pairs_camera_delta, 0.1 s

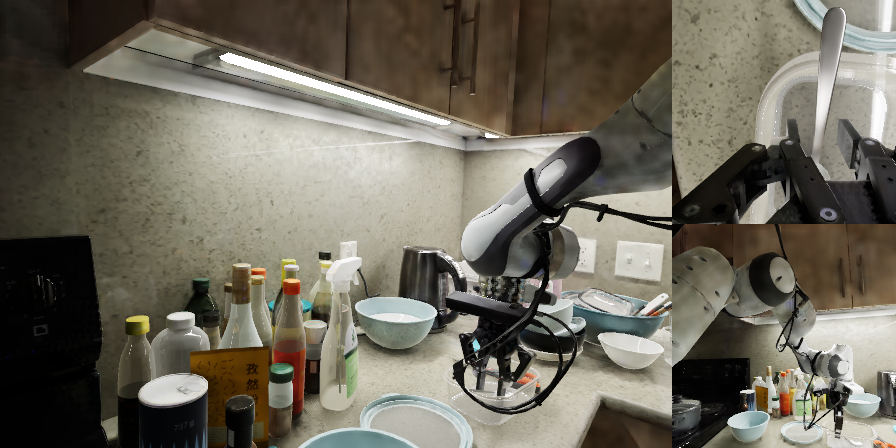R 288 307 729, -11 99 1, -69 -8 72, 35. Camera 409, 3 -100 -9

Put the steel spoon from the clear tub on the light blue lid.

position x=-4 y=+3 z=+5 rotation rx=+0.2 ry=+0.5 rz=+0.5 grip=-35
